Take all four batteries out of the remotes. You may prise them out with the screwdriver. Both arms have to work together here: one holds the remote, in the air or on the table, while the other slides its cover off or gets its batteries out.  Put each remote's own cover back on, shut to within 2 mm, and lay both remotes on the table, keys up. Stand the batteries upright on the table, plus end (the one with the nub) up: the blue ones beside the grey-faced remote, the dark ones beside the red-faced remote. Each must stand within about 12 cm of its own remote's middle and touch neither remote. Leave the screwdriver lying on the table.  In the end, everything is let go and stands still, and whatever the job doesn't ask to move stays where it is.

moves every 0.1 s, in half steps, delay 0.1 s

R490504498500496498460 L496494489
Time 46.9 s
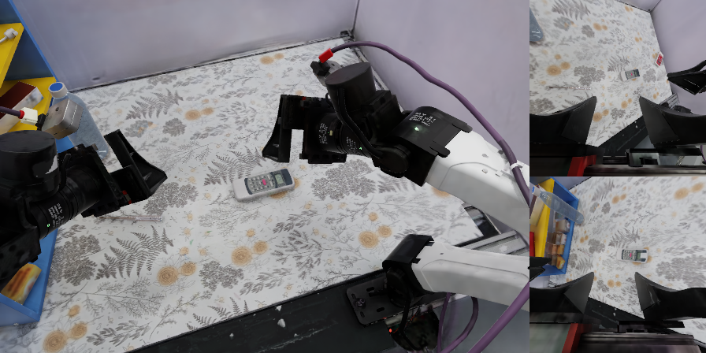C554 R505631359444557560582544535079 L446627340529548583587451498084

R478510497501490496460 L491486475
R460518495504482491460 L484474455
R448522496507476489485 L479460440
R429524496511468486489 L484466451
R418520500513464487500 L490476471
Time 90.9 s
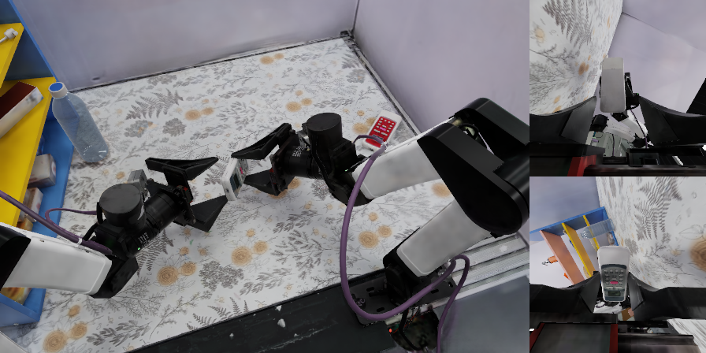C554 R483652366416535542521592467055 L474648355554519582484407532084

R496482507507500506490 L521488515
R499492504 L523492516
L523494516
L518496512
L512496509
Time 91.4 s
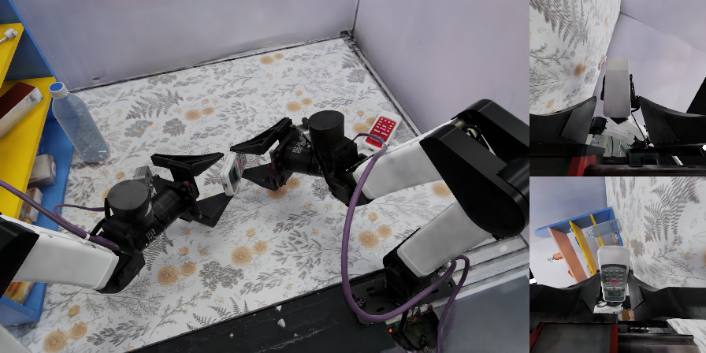C554 R483649367415531543519593470055 L477646357554518583483406531084

L509498506
L507498506
L507498504
L509498504
L507498504
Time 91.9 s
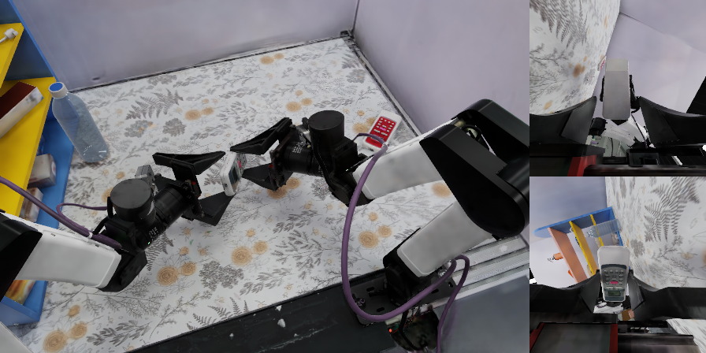C554 R483649367415531543519593470055 L478646357553517583482406531084

L505500503
hold
hold
hold
hold
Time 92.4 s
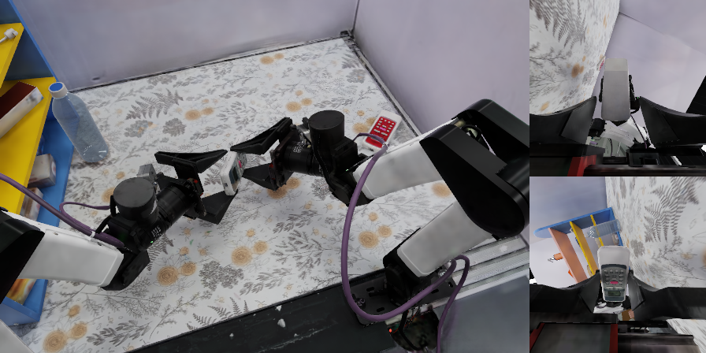C554 R483649367416531544518593470055 L478646358553517583482407531084

hold
hold
L500498500502502498460
L500500500502502498460
L500498500502502498466
L498492500504500499486
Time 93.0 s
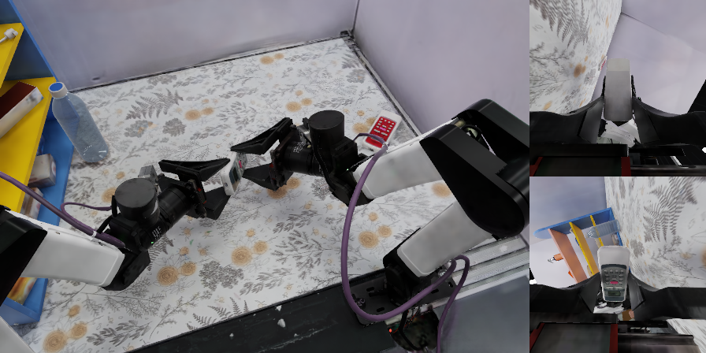C554 R483649367416532544519593469055 L478647358553519583482407532054

L498490500504500499486
L500490500504500499486
L500490498
L500490498
L500490500
L498490500
L498492500
L500492498
L500492498
L500492498
L498492500
L498494500
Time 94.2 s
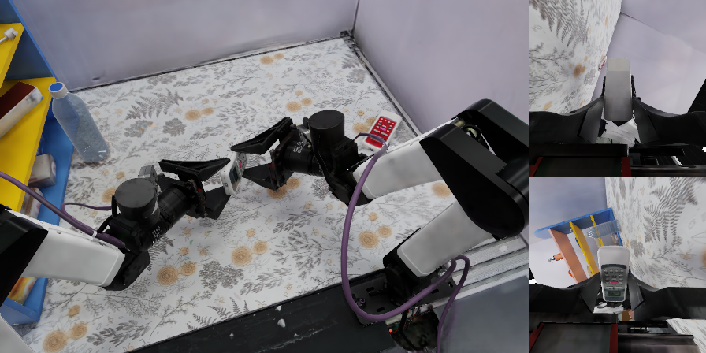C554 R483649367416531544519593470055 L478647358553518583483407531054

L500494498
L500494498
L500496498
L498496500
R500504500
R500504500
R500504500
R500504500
R500504500498502500522
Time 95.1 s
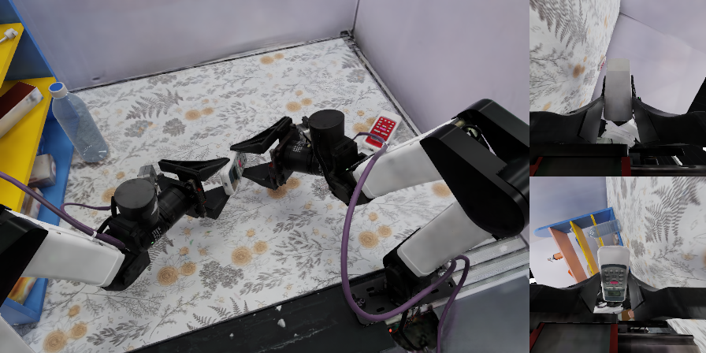C554 R483649367415531544519594470055 L478647358553517583482406531054

R500504500498502500522
R500504500498500500519
R500504498 L500508500
L500514500493500503490
L500514500493500503490
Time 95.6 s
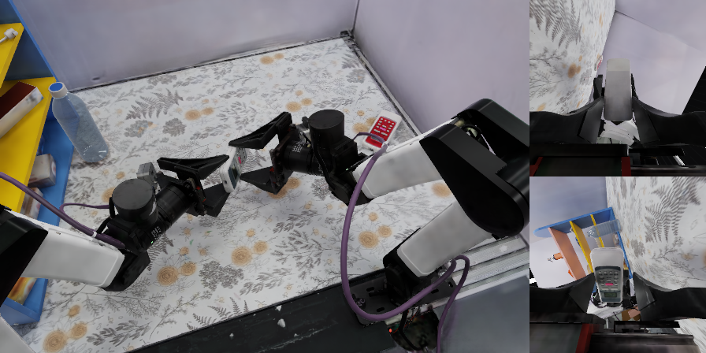C554 R483649367415531543519594470075 L478645358553514583481406528054

L500514500493500503490
L500514500493500503490
L500512500493500503490
L500508500
L500504500
hold
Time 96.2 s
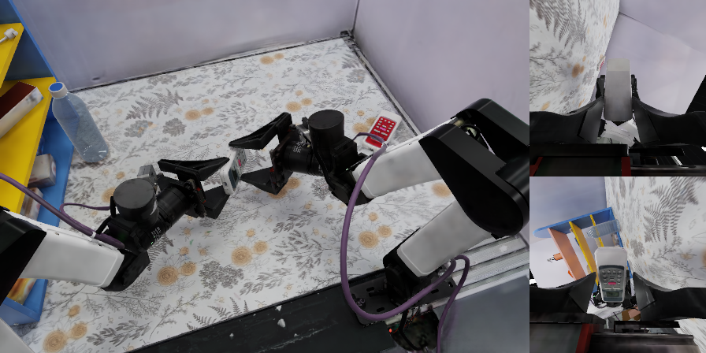C554 R483649367415531543519593469075 L478647358553518583482407531054

hold
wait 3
R513498497
R526494496
R547490492
R566486490
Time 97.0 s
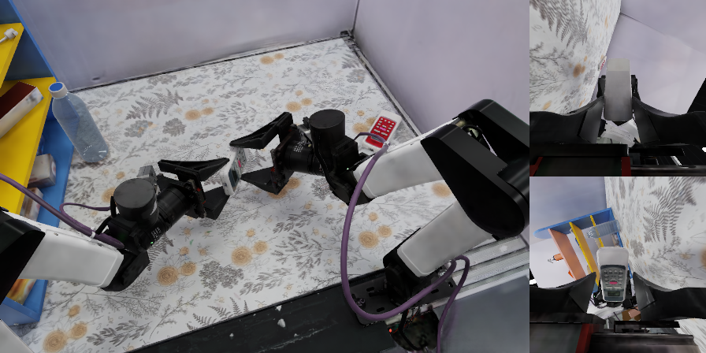C554 R485648368416531544518593469075 L478647358553518583482407532054

R582488482 L504504499507502514490
R588492475499494496500 L507512495509504531490
R587498469497492493500 L510520494515504544490
R582504463495490493500 L510522492517506553490
R547520464496482483460 L512526494518504557490
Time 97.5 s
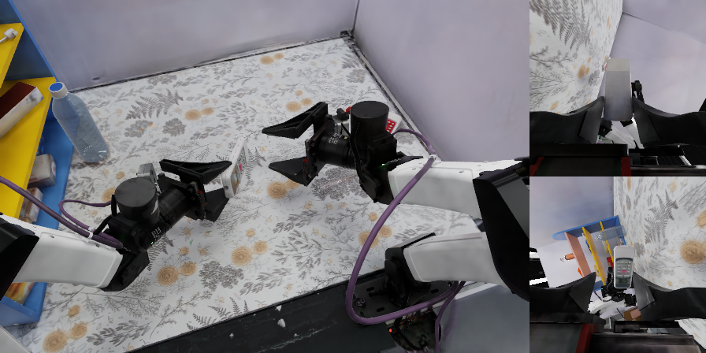C554 R503641369418528550515595472070 L480648356553522582498404527054

R516534465494476474460 L507534495517504561490
R491540469494472464460 L505536497516502563490
R484524482499472461475 L503538497516502565490
R480516489503472458480 L501536496518502566490
R485522493504474454490 L500536498518502566490
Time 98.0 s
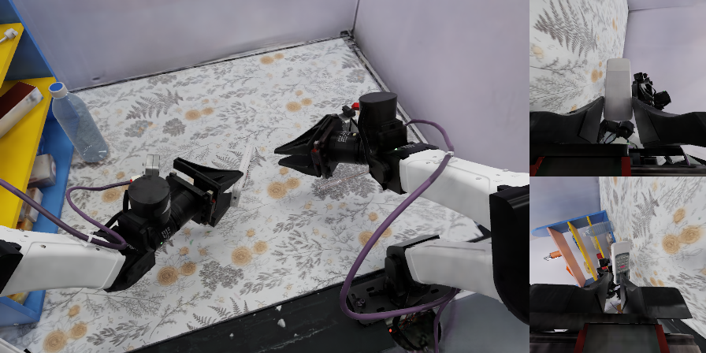C554 R501644366418544537536589473013 L482652354548530582530406517054

R489532493503476449500 L498536498518502566490
R493534494503476449500 L496534499518500566490
R493532494504476448500 L496534499518500566490
R495530495506476448500 L494532499518500564490
R495530495506476448500 L494530501518500564490
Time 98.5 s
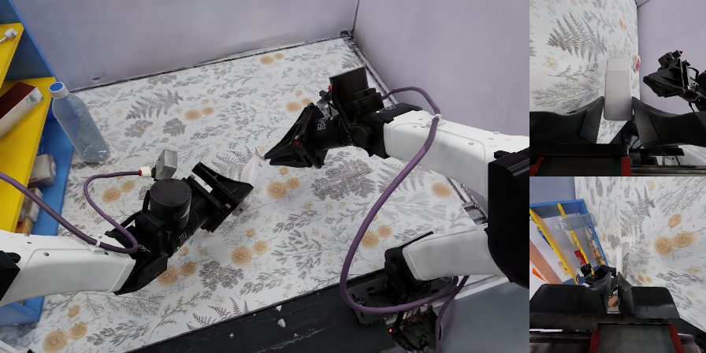C554 R498647366427563528560578481013 L484657352541536584557419507054

R499528496506478448500 L492532500516500565490
R501528496506478448500 L492536500516500565490
R500526498506478446500 L492540500515500567490
R502526498506476446500 L490548498515500569490
R502526498504476446500 L488554497513498571490
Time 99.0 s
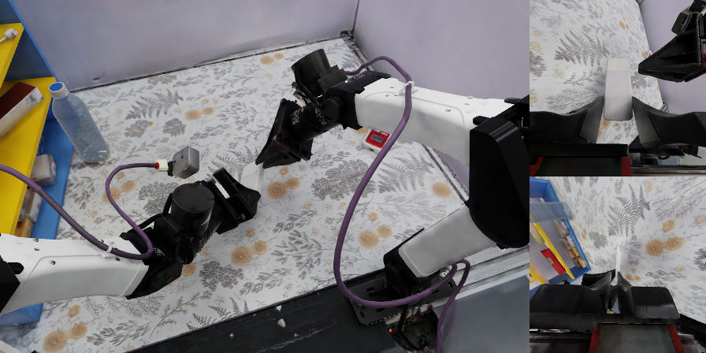C554 R493650366443580521580559493013 L486658351533537587580439496054

R506524499504478446500 L486554497513498571490
R509524498504478446500 L486550499513498571490
R509522498506478446500 L484548498515498569490
R511520498506476446500 L484548498515498569490
R511520498504476446500 L484548496515498571490
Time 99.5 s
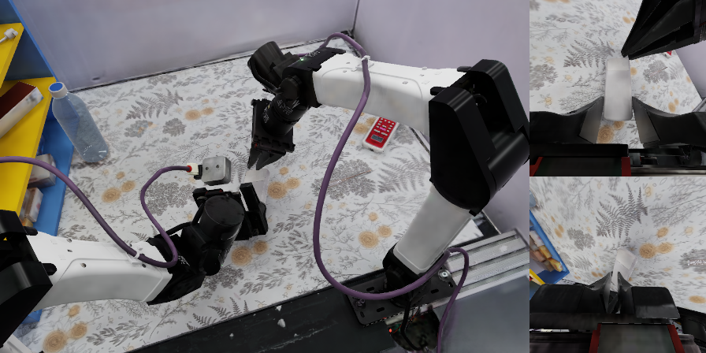C554 R490653367465592517594535507013 L488664349523539589595470489054

R513518499505476444500 L486542499515496569490
R515516499505478444500 L485542503512496554490
R517516498505478444500 L479546503508494539490
R523532497504484456500 L474550504504492526490
R529546498503490468500 L480546506504494517490
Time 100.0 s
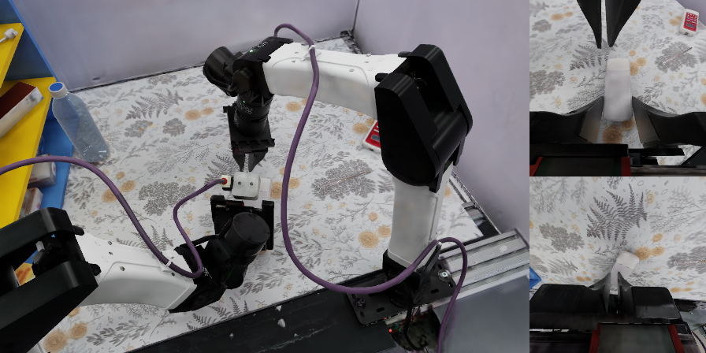C554 R485656367487598517597509520013 L489669348515538591599495486054

R533554497501494478500 L483542504503494513490
R533544497500496484500 L483534504504494511490
R527544498499496487500 L481528502502494511490
R520542501500496490500 L480524499502494511490
R518540502502498490500 L478524499500494510490
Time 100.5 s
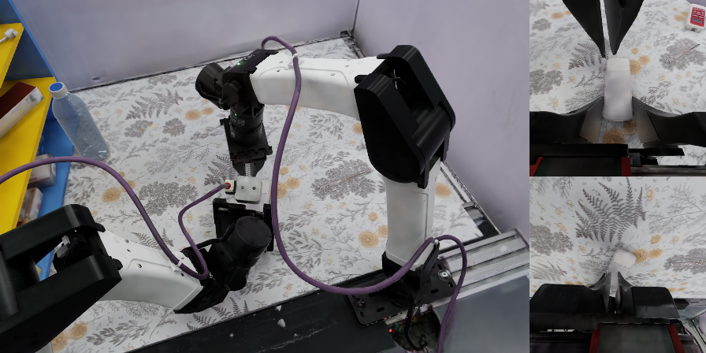C554 R487663366492598517597504522013 L489672349515537592599495486054

R518540502500498490500 L478524497499494512490
R518538500500498490500 L478526497499494512490
R518536500500498490500 L481526496499496512490
R521536499500498490500 L482522496500496510490
R521534499500498490500 L488512497
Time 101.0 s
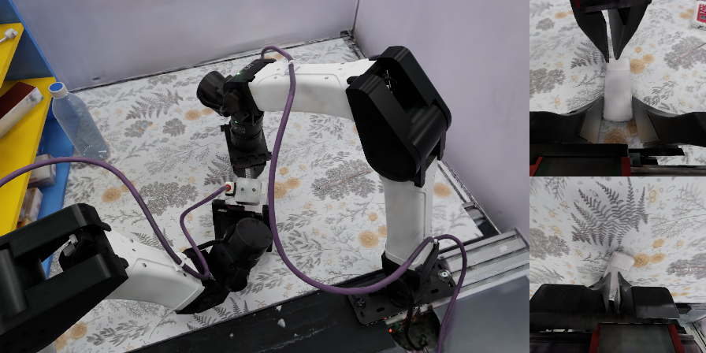C554 R487667367492598517597504522013 L487673349511536593599499489054

R521528499500498490500 L491508496
R519522498500498490500 L495508497
R521518499500498490500 L497508495
R521516497500498490500 L499508496
R522516495498498489500 L499508496
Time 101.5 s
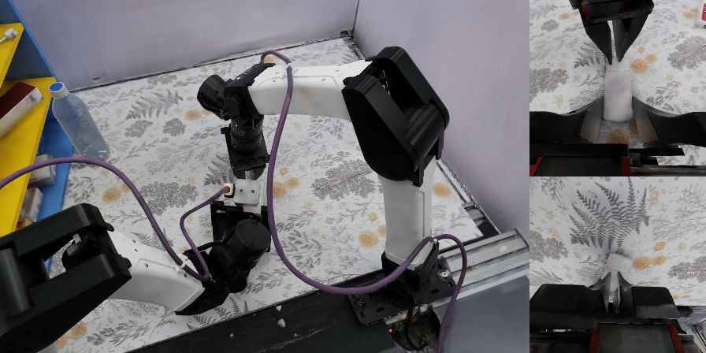C554 R487668367492598518597504522013 L487674349510536593599500489054

R524516495498498489500 L499508496
R520514494498498491500 L499508496
R517510496497498493500 L498508498
R511504498 L498508498
R506500499 L498508498
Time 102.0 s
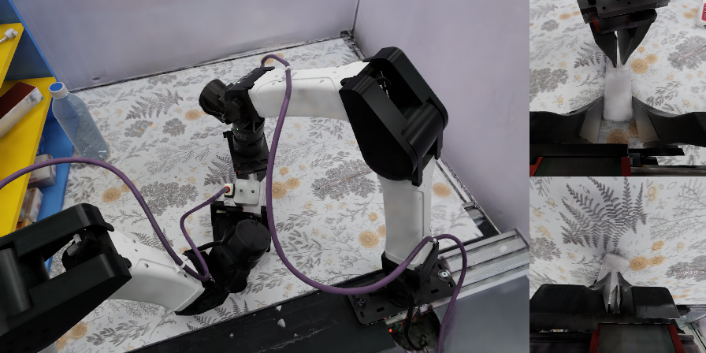C554 R489670367495598517597501524013 L487674349510536593599500489054

R504500499 L498508498
L498506498
L498506498
R502506502 L498508498
R499512504 L498506498
R499516504 L498506498
R497518505500498500500 L498506498
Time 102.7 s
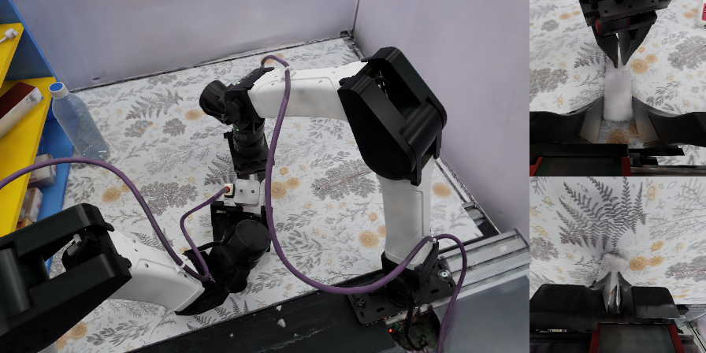C554 R489671367496599516597500524013 L487674349510536593599500489054

R497520505 L498506498
R494518509 L498506498
R492514508 L498506498
R492510508 L498506498
R492510508 L498506498
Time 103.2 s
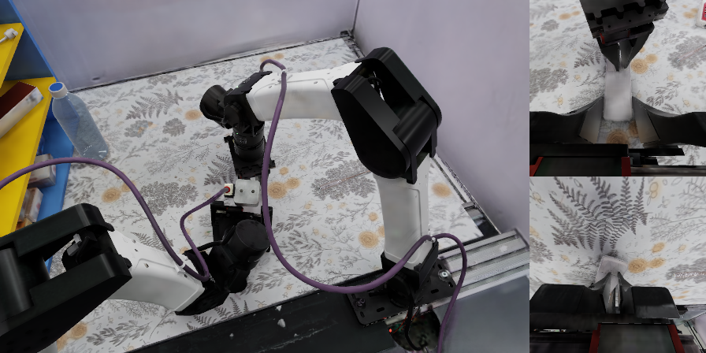C554 R490673366497599515597499525013 L487674349510536593599500489054

R492510508 L498506498
R492510508 L498506498
R492510508 L498506498
R492510508 L498506498
R492508508 L498506498
R492508508 L498506498
R492508506 L498504498
R492508506 L498504498
R492508506
R492508506
R492508506
R492506506
R492506506
R492508506
R500516508
R508526510
R511532517
R513540525
R512536538
R509534551
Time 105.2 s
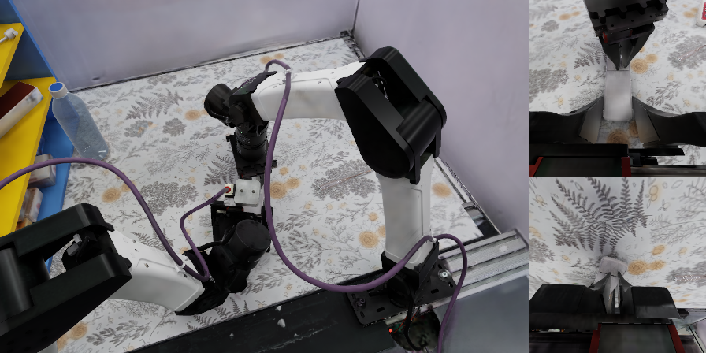C554 R490673367493599513597504525012 L487674349510536593599501489054

R506532565505500495500
R505528577508502492500
R505528567510502492500
R503528550510500492500
R498502502510500494500
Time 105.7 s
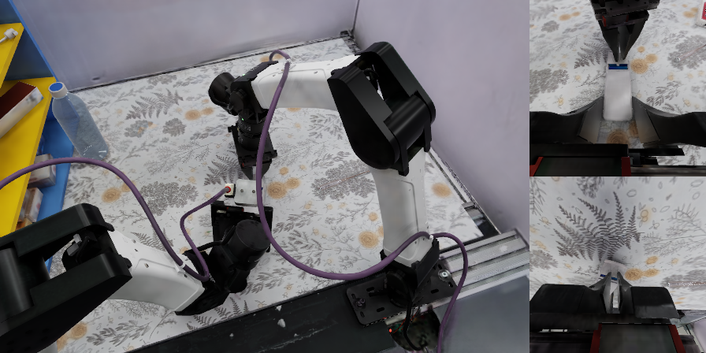C554 R490674373493599512597504525012 L487673349510536593599501489054

R492476463510500494500
R494478464510502494500
R497480469507502495500
R498480473
R499482477
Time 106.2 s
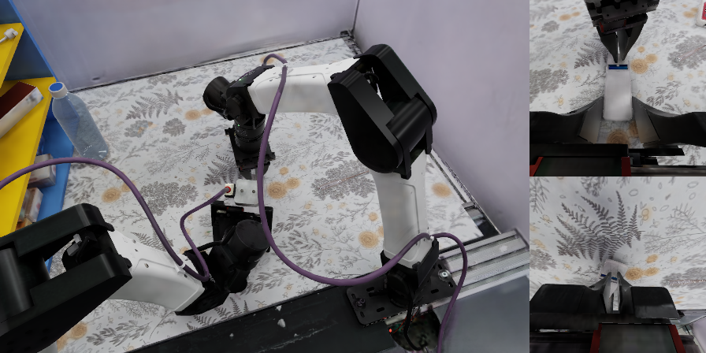C554 R490673372496598518597500526012 L487673349510536593599501489054

R499482477
R499482477
R501482480
R498482483
R500484490
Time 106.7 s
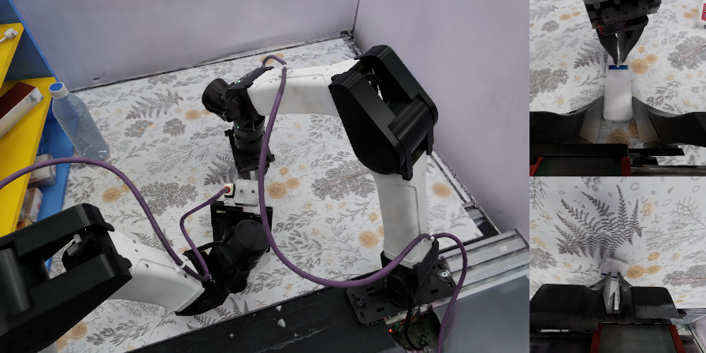C554 R490673370496599517597499524012 L487673349510536593599500489054

R498484498
R498488502
R495492503
R495496503
R495498503
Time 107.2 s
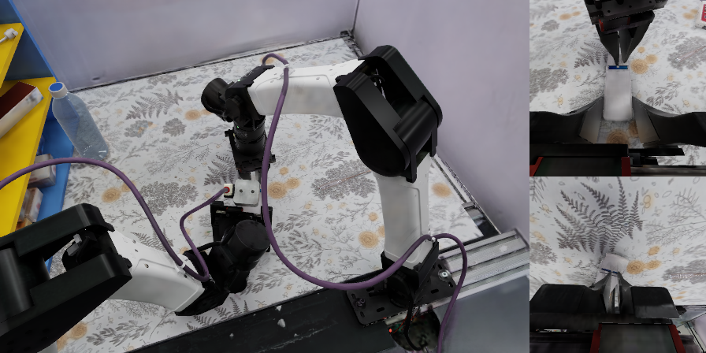C554 R490671369496599516597500524012 L487673349510536593599500489054

R495498503
R495498503
R495498505
R495498505
R497498505
R495498503
R497498503
R497498503
R497498503
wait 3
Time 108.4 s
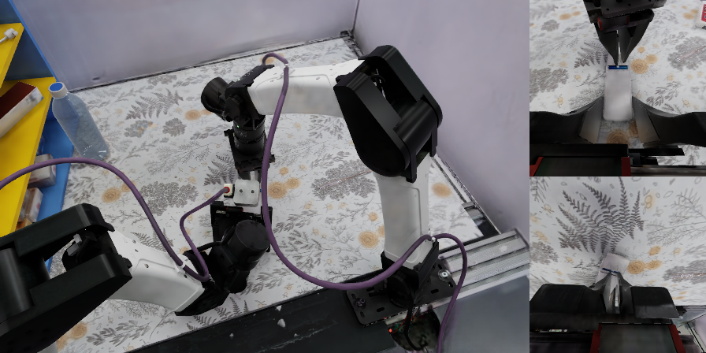C554 R489671369495599516597500524012 L487673349510536593599500490054

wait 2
R502492500
R502482500
R503482507500510498540
R504486511500520498540
R509492514500528498540
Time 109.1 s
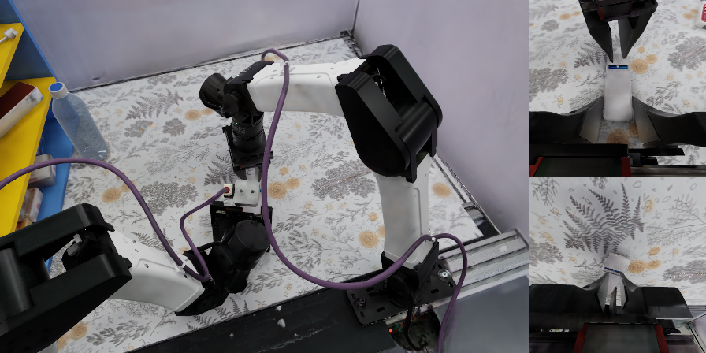C554 R488668370494598517597502522052 L487673349510536593599500490054

R512498517498536498518
R518504520499540496513
R519506527499544496500
R519510523499536494500
R521514523498536491500
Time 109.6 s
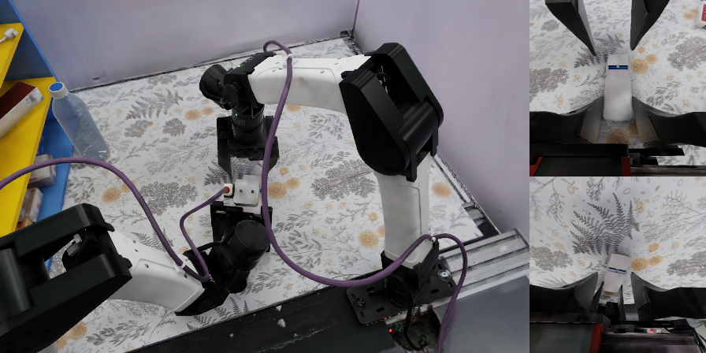C554 R487665372495598518600505505067 L487673349510536593599500490054

R521518523498538491500
R522520519498532491500
R523522516498524491500
R522522511498516489500
R521520509498512489500
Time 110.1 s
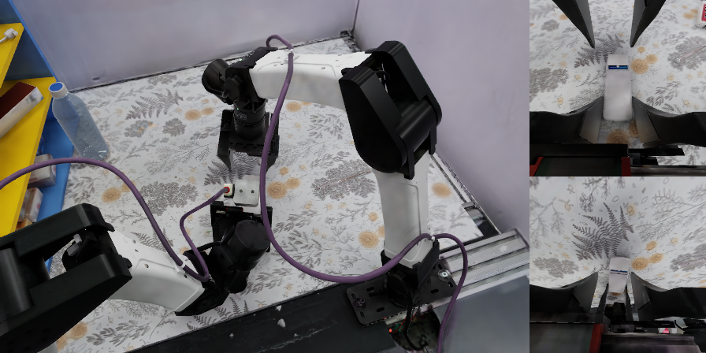C554 R487665374496598518600505495067 L487674349510536593599500489054

R521522509498512489500
R520520511500510490500
R519518508500508492500
R513512507499506494500
R508506502
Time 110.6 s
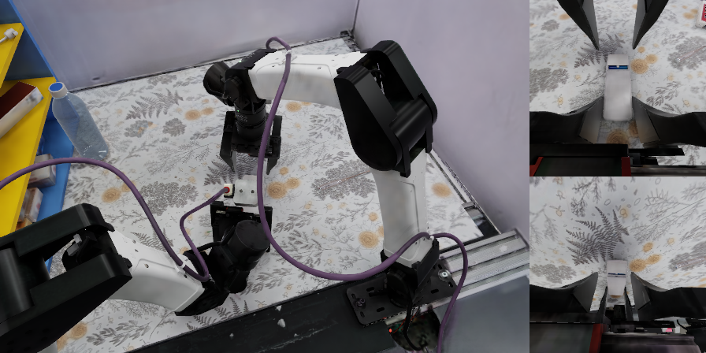C554 R489667375501598518600501491067 L487674349510536593599500489054

R502504498
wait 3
R498508498
R498518498
R500518498
R500524498
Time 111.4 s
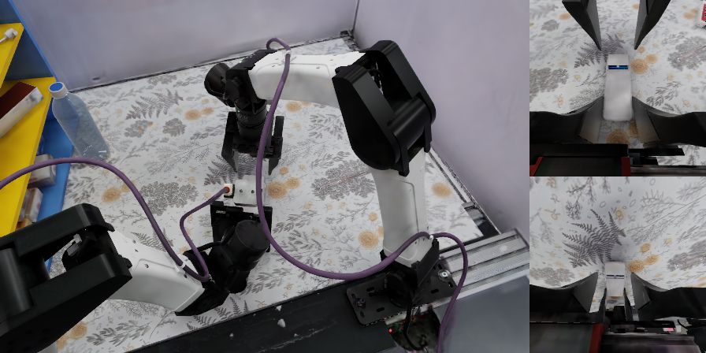C554 R490668375502598517599500490067 L487674349510536593599500489054

R501528496
R503532495500502500500
R503536495
R505536495
R503534497
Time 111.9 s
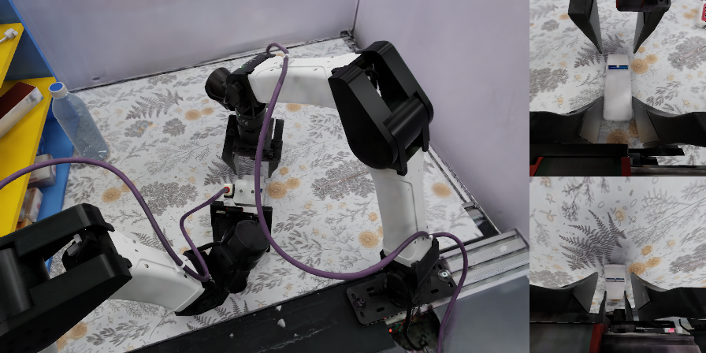C554 R490672375502598517599500489067 L487674349510536593599500489054

R503528497
R503522497
R503518497
R503516495
R503512495
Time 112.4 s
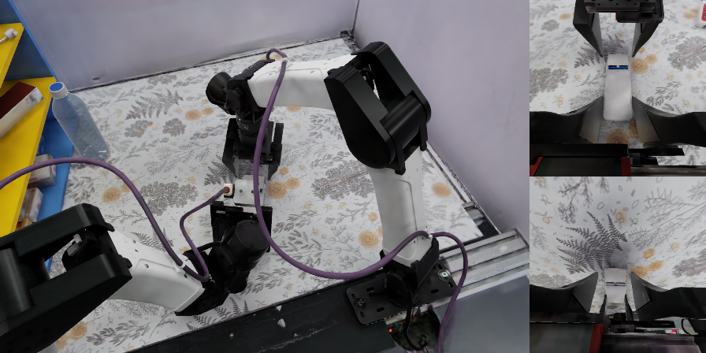C554 R490674375502598518599500489067 L487674349510536593599500489054

R503506497
hold
hold
hold
R498498500500500500494
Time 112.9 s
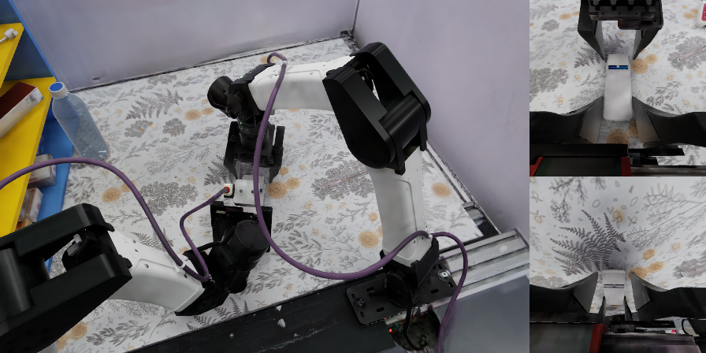C554 R491675375502598517599500488067 L487674349510536593599500489054

R498498500500500500494
R500498500500500500488
R500498500500500500488
R500498500500500500488
R500498500500500500488
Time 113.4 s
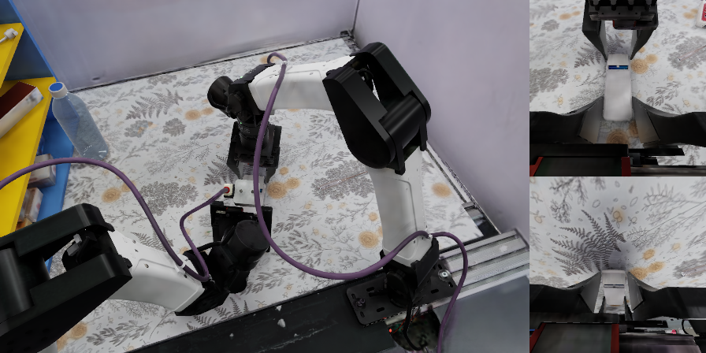C554 R490675375502598518599500488048 L487674349510536593599500489054

R498498500500500500488
R500498500500500500492
R498498500500500500493
R498498500500500500494
R498498500500500500494
R500498500500500500504
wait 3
R500496500
R500492502
R500482502
R500472502
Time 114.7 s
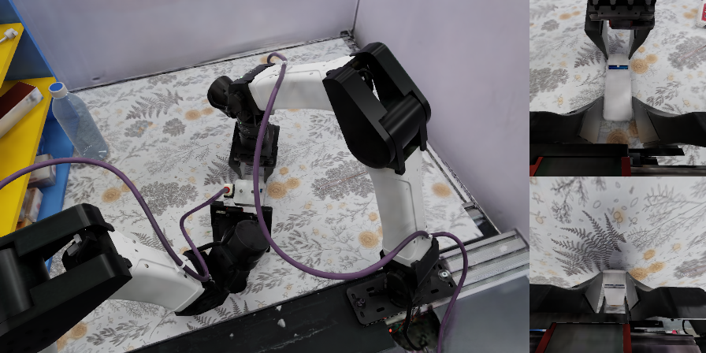C554 R490675375502598518599500488046 L487674349510536593599500489054

R500462502
R500456502
R502460525506498501500
R503466548512498501500
R504472546514498503500
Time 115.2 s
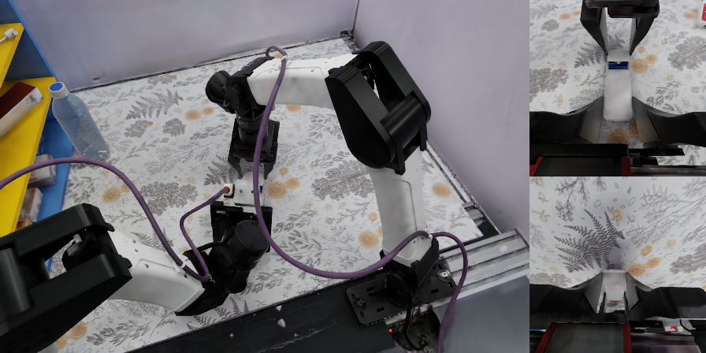C554 R490671376503598518599499488046 L487674349510536593599500489054

R508480553514498501500
R511488552515498499500
R506488555515496499500
R501490548512496501500
R502492546512496501500
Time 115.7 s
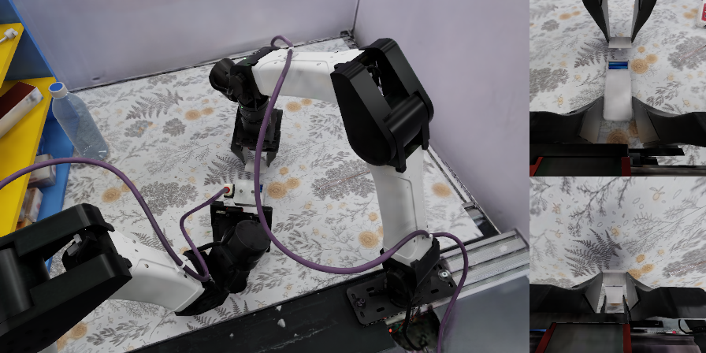C554 R492669383504597523599499487046 L487674349510536593599500489054

R501496541510496500500
R500496543512496501500
R498494545512496503500
R498494543512496503500
R498494543512496503500
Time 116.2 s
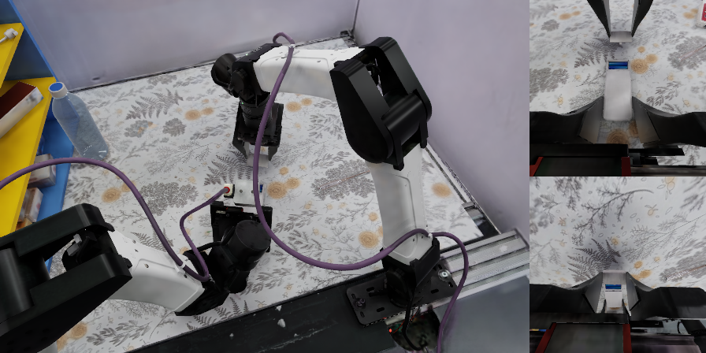C554 R493669387505596527599498487046 L487674349510536593599500489054

R497494540512496503500
R496494536510496502500
R495494530508496502500
R494494527508496502500
R497494524505498503500
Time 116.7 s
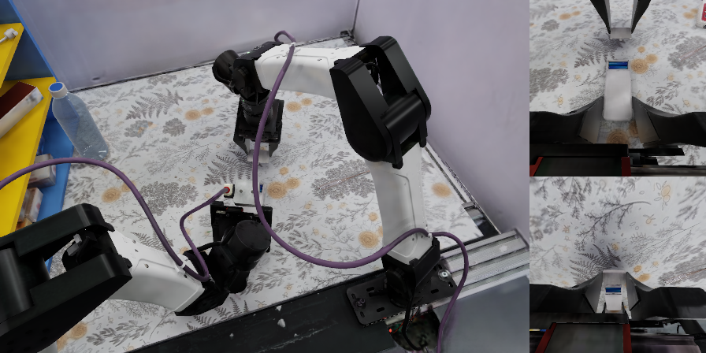C554 R493669389505596528599498488046 L487674349510536593599500489054

R497496522505498503500
R497496522505498503500
R496496519505498503500
R495496513
R496498507
